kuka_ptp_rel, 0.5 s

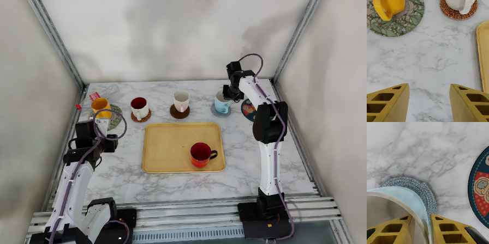R joints 9 132 119 -56 8 17, 536 -251 93, 38 -8 -92, -19 -98 0, 14. L joints 7 52 40 -35 5 6, 278 315 158, 68 -2 -73, -4 -100 0, 36. Camera -166 36 897, 57 -4 -82, -5 -100 1

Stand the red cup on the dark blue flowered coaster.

R: PTP_REL {A1 0.02, A2 -0.10, A3 0.19, A4 -0.07, A5 -0.07, A6 0.02}
R: GRIP(35.6)
L: GRIP(36.0)
